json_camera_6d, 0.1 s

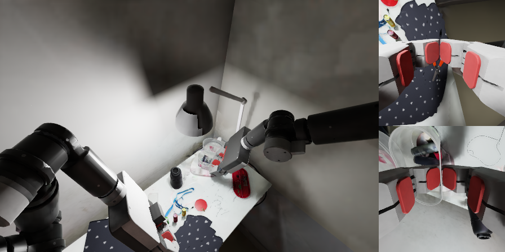R 104 184 808, -33 48 81, -38 72 -58, 6. L -46 335 499, 37 75 55, 37 42 -83, 7. Base. Camera 757, 1 -69 -72
{"right": {"position": [0.104, 0.184, 0.808], "rotation": [0.867, 0.495, 0.055, -0.376, 0.723, -0.580], "gripper": 0.006}, "left": {"position": [-0.046, 0.335, 0.499], "rotation": [0.849, -0.513, 0.127, 0.375, 0.417, -0.828], "gripper": 0.007}, "base": [0.000, 0.000, 0.000]}

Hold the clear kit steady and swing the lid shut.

{"right": {"position": [0.097, 0.187, 0.805], "rotation": [0.858, 0.513, 0.039, -0.401, 0.714, -0.574], "gripper": 0.006}, "left": {"position": [-0.046, 0.335, 0.499], "rotation": [0.849, -0.512, 0.126, 0.375, 0.417, -0.828], "gripper": 0.006}, "base": [0.000, 0.000, 0.000]}
